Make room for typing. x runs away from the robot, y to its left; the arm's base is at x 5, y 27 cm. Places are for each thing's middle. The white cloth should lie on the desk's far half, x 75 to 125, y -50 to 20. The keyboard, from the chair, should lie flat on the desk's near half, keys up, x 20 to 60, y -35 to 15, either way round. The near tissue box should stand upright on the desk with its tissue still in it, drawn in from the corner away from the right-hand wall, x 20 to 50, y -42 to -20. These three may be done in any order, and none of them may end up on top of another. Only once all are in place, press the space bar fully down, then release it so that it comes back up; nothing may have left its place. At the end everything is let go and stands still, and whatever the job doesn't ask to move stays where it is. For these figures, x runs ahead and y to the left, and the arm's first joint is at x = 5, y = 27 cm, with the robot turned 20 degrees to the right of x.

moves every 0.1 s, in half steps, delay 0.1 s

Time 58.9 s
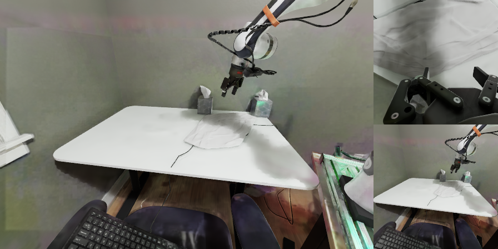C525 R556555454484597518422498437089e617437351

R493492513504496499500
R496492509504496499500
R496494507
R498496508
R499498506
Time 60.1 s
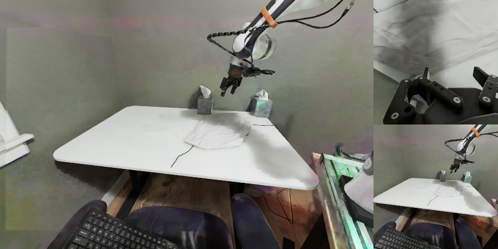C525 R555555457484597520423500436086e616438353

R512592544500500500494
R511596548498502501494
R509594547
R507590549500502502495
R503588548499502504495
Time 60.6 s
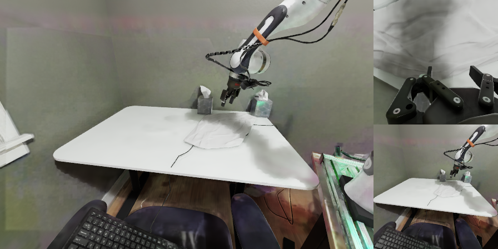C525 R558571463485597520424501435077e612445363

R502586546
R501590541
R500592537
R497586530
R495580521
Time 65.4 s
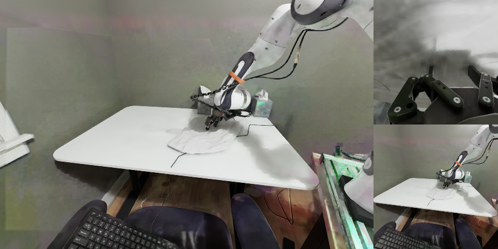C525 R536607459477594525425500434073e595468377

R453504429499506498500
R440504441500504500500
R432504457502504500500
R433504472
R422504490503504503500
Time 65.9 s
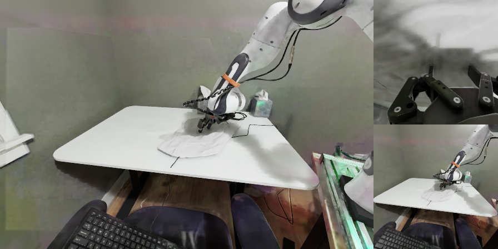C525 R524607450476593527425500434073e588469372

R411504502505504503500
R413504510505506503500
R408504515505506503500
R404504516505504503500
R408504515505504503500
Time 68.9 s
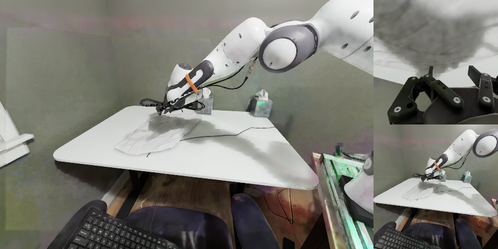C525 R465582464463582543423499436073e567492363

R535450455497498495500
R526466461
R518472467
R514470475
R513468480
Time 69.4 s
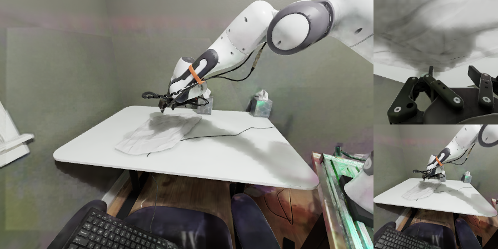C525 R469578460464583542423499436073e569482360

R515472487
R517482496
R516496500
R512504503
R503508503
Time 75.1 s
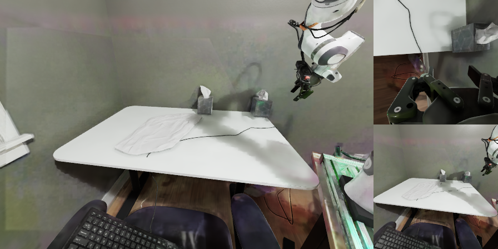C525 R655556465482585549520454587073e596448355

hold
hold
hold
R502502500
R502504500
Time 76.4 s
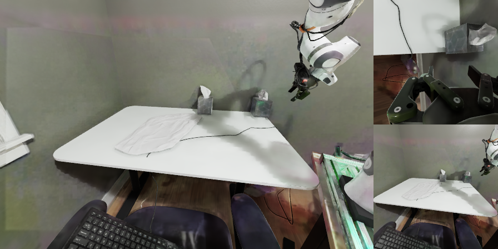C525 R657558475481581555518448584073e599450362

R529542601507490504500
R529546601507490504500
R528550599507490504500
R526558599507490504495
R524564598507490506495
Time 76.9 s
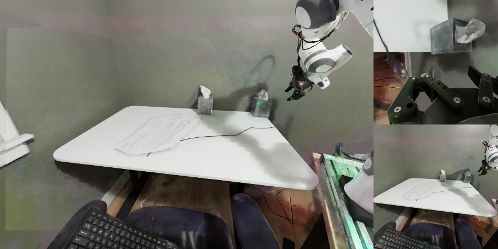C525 R662562491478576561516441579072e604460376

R521568593505488505500
R514580588507488506500
R508592580509488506500
R503598573509488506500
R499608566508486508500
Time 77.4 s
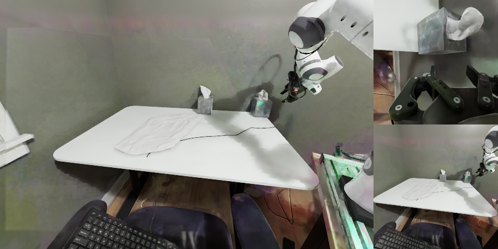C525 R665570507474571566513435575067e608472387

R495610563508486508500
R494608558508486508500
R497586540504488507500
R496580536503490507500
R495572532501492506500
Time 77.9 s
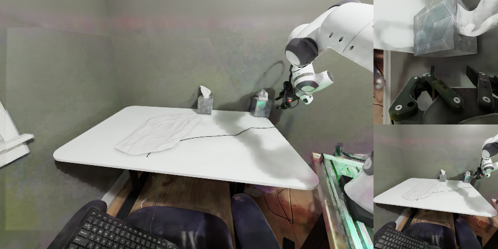C525 R664584516470566569511430571067e613485394

R491568531499494506500
R493560521499494506500
R496558518497496505500
R501556515497496505500
R501554513497498505500
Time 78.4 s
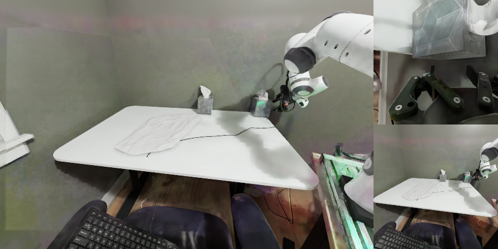C525 R662589521468564569509429570067e615491397

R502554511497498505500
R502554511495500505500
R502554509495500505500
R502554509495500505500
R505548505494500507500
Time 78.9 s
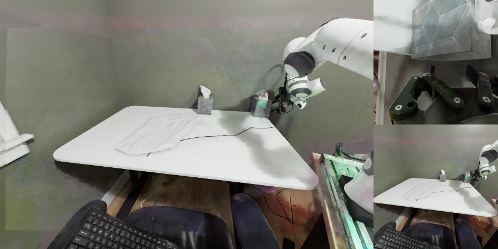C525 R661592523467564569508429570067e616495398

R506544501494502507500
R508540500494502507500
R507538497494502507500
R505536497494502507500
R503538497494502507500
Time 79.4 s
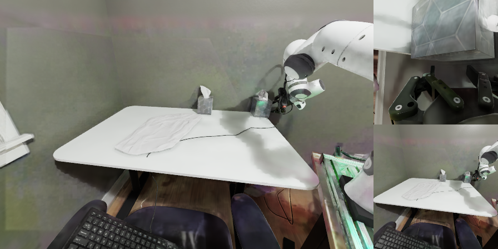C525 R661594524467564569508429570067e617497398

R503534497495502505500
R503526497495500503500
R502512500
hold
R496494501
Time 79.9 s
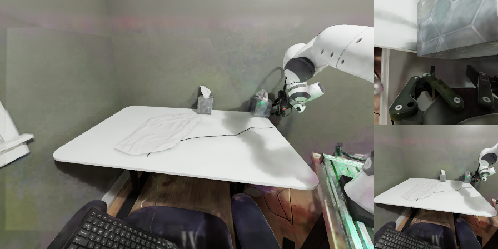C525 R662599524466565568510430571067e619500399

R496492499
R497496495
R499496494
R499498494
R499498494
R499498494
R499498494
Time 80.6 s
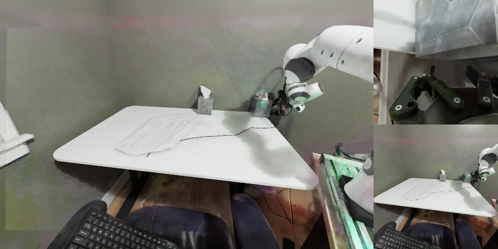C525 R662599525466565568510430571067e619500399

R499496494
R499496494
R497498495
R497498495
R497498495
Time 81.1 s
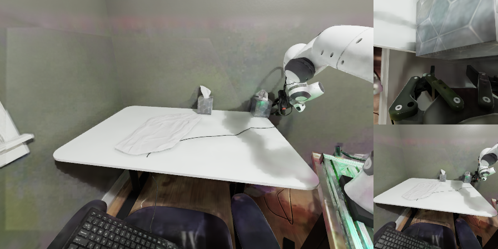C525 R662599524466565568510431571067e619500399

R497498497
R497496497
R496496499
hold
hold
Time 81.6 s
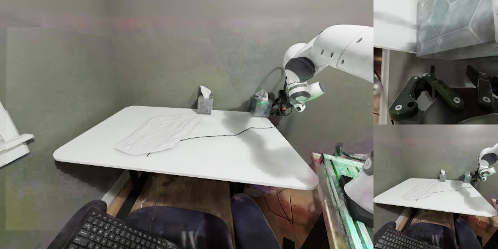C525 R662598524465565568510431571067e619499399

hold
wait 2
R491502502
R479502503
R463502510500492500500
R449500517500482500500
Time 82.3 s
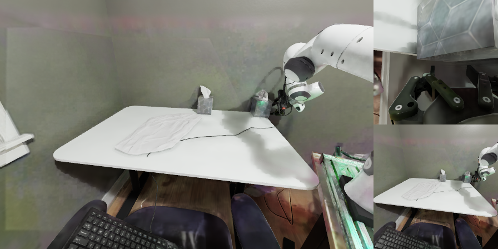C525 R660598524465565567510431572067e618499399

R442500521500474500500
R440500529502470500500
R441502531502468500500
R443506532502464499500
R444512530502464499500
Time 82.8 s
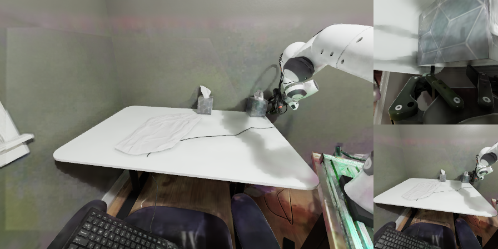C525 R648596525455565561500432573067e618499399

R444518528502462499500
R443524525505462497500
R440526521505460497500
R436528518503460497500
R431528513503458497500
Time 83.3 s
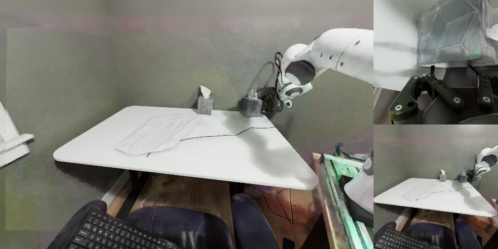C525 R637595528443564551486431571067e621503400

R424528509503454497500
R417528503503450497500
R413528496503450497500
R412530490503450497500
R413532477503458497500
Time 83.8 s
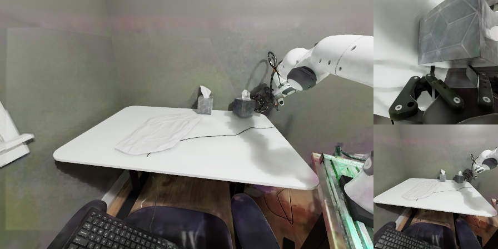C525 R623594528432564536469431565067e624508401

R413534467503466497500
R416534457502476499500
R415532451501484496500
R415528443500490498500
R418518439502494499500
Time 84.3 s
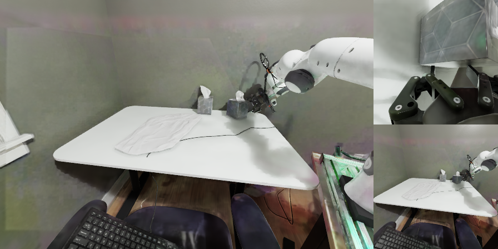C525 R608596523428564525459431560067e620509400

R420510440
R424504441
R428502446506502499500e429440469
R433502451506504499500e437444469
R440502457506504499500
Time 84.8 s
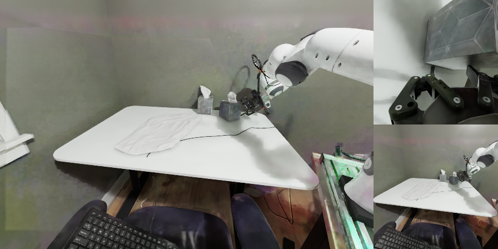C525 R593598512428565522457432560067e607502396

R446504460506504499500
R481488475506504499500
R515472487508504500500
R549444485508504500500
R570422475508502500500
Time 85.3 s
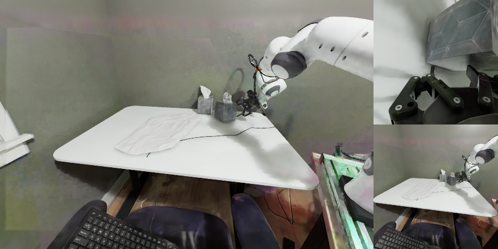C525 R586596506428565522458432560067e600494392

R577402454506500499500
R572388437
R553384416502502499500
R532384401501506496500
R496394386496516489509
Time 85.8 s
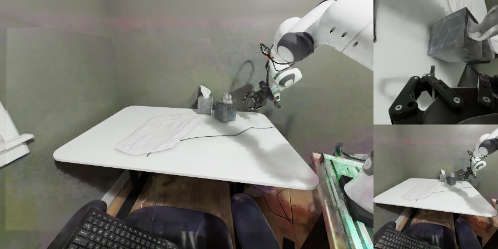C525 R600580498429566523458433561067e600479386

R470402376492522484509
R457420385490526481513
R455432397490528481506
R464440418492526484500
R483452449496522489500
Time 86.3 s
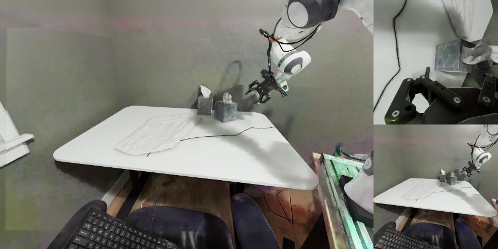C525 R594565477438575524458442570083e592459366

R494454466498518491506
R501456480502518492506
R503454488502516492500
R499454496504514493500
R498454501504512493500
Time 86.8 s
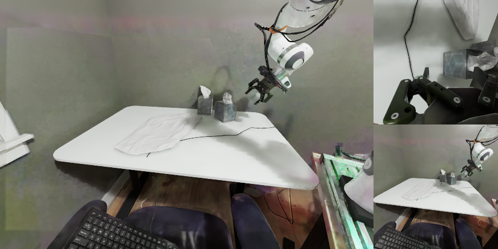C525 R591562465444579524461449577089e591450353

R498456508506512493500
R501458513508510494500
R500458516508510494500
R502458519507510496500
R502458519507510496500
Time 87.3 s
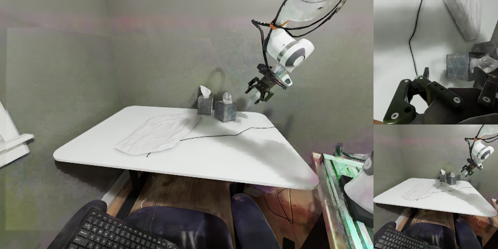C525 R589560460447581524463452579089e591447347

R502460525509508496500
R505462530509506496500
R506462534511506496500
R508462537511506496500
R507462539511506496500
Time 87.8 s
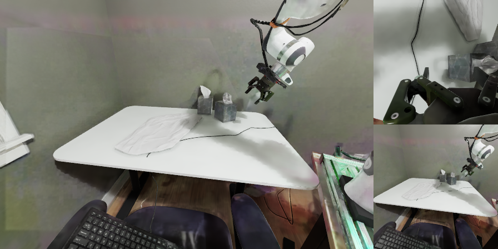C525 R588559459448582524463453581089e591446344

R505464538511506498500
R502466533509504498500
R500474527506502499500
R498484518
R498494508
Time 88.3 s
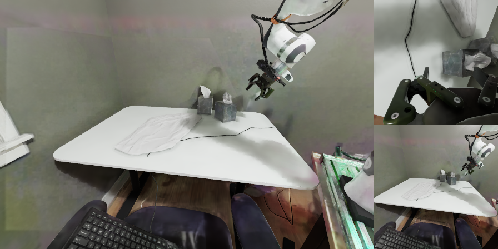C525 R589555463450581529465450579089e592445344

hold
R500506498
R500506498
R500506498
R500506498
R500506498
R500506498
R500506498
R502506499
R502504500
R504504501
R504504501
R494508499500496498500e495504503
R467516490499484494500e491506502
R425530476501466488500e484512500
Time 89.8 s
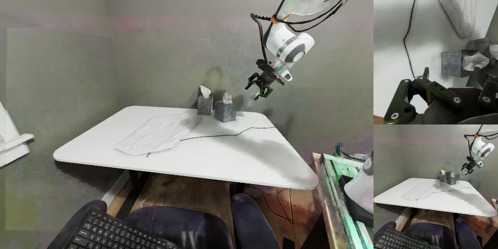C525 R588555463450582528464450579089e592445344

R376546460503444480500e474516498
R329558441506422477500e464524498
R294572416508404473500e456530494
R272584388511388472500e448536492
R256592358513374472500e444540487
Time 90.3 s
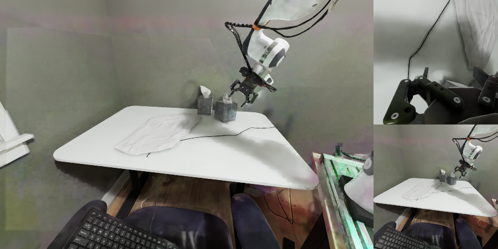C525 R561565450452587507431457558089e588447343

R329566398513408480500e455532491
R328568377514400485500e453536489
R321568345513386489500e454536485
R291572290514364493500e453538481
R340554341511398496500e462532485
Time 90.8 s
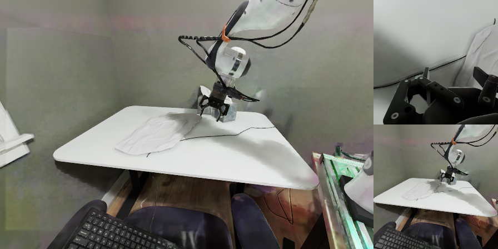C525 R522579420467593483406466495089e580452339

R339552318510394500500e459536482
R347548295509386506500e459538480
R337542252509370512500e460538476
R379530315505404512500e467532482
R387524307505406514500e468532480
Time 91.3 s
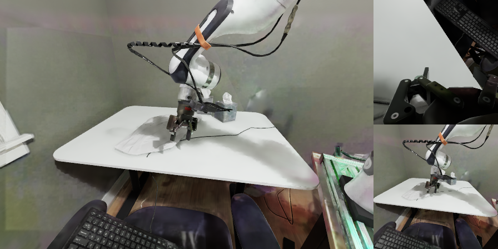C525 R488586377483594469435466432089e575457334

R402516306504406517500e470532481
R403506284503400521500e472530479
R406498279501404523500e473530477
R423494303501418523500e476528480
R447498352500434518500e479526485
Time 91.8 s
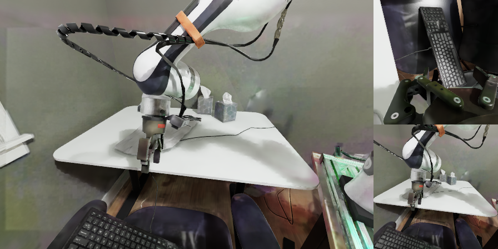C525 R469584334492593465488464408089e571460328

R469506413499454512500e483522494
R485516466501474506500e485518501
R497522497500486502500
R502524509500492500500
R504524509498494500500
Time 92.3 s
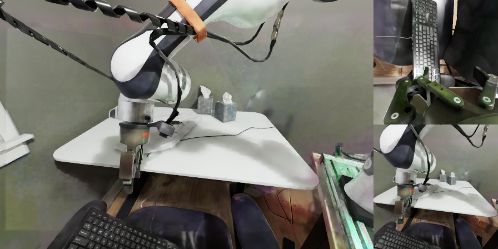C525 R462581318493593464511464407089e570461326

R505522505498494500500
R506522501498494500500
R504518499
R502512499
R500506498
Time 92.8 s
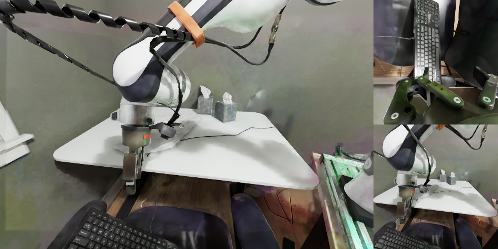C525 R463584319494593463514464408089e569462327

hold
R500496498
R500494498
R502496499
R502496499
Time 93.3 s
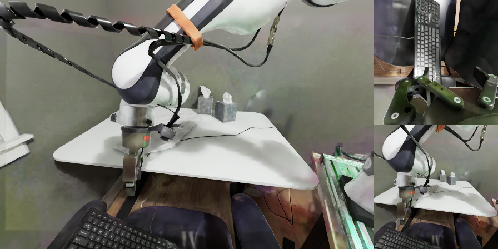C525 R463584319494593463514464408089e568463327

R504498499
R502498499
R503498497
R503498497
R501528496501504502500
R497556495505506505500
R493586496511510507500
R491608496514510510500
R489616493514512510500
R487614493516512512500
R486610497514512511500
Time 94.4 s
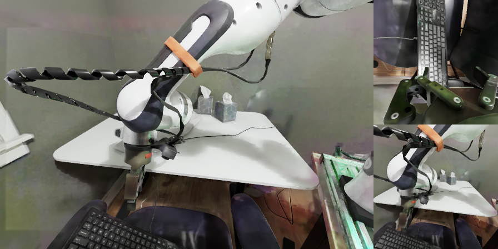C525 R462598318489594467511468406089e564469326

R488606499514510511500
R487604501514510510500
R486604505514508510500
R485598505512506509500
R483588504510506509500
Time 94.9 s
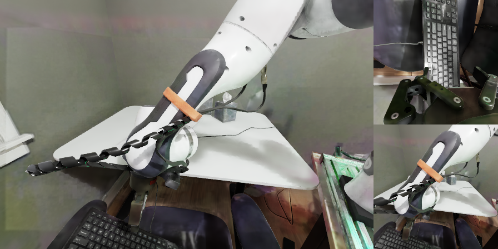C525 R462617318484595474506475403089e559479323

R483576504508504508500
R481552504506504508500
R481542504504502507500
R481534502504500507500
R484532500503500507500
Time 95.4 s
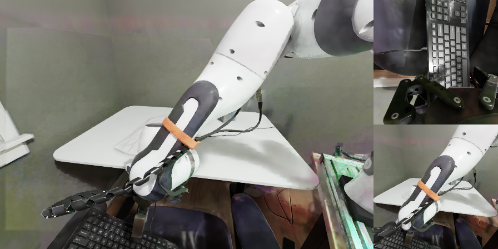C525 R462629318482596477504478403089e556487323

R485532501503500505500
R487530501503500505500
R487530503503500505500
R487528503503500505500
R487528503503500505500
